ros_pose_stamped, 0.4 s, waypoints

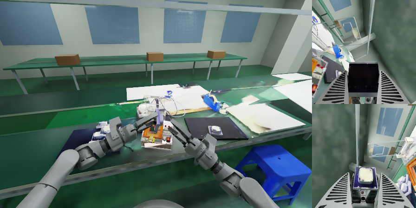R 375 -53 278, 62 71 35, 46 4 -89, 83. L 404 37 296, 54 -83 15, -46 -14 88, 87. Base. Camera -117 26 685, 87 0 -50, 0 -100 1
right_pose: {position: {x: 0.3747, y: -0.0533, z: 0.2776}, orientation: {x: -0.558, y: 0.111, z: -0.409, w: 0.713}}
right_gripper: {position: 0.0829}
left_pose: {position: {x: 0.4042, y: 0.0371, z: 0.2960}, orientation: {x: 0.651, y: 0.035, z: 0.383, w: 0.655}}
left_gripper: {position: 0.0869}
base: {forward: 0.0000, left: 0.0000, turn_left: 0.000}

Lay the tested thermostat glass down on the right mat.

right_pose: {position: {x: 0.3735, y: -0.0446, z: 0.2854}, orientation: {x: -0.558, y: 0.111, z: -0.410, w: 0.713}}
right_gripper: {position: 0.0847}
left_pose: {position: {x: 0.4004, y: 0.0366, z: 0.2996}, orientation: {x: 0.636, y: 0.040, z: 0.378, w: 0.672}}
left_gripper: {position: 0.0801}
base: {forward: 0.0000, left: -0.0001, turn_left: 0.000}
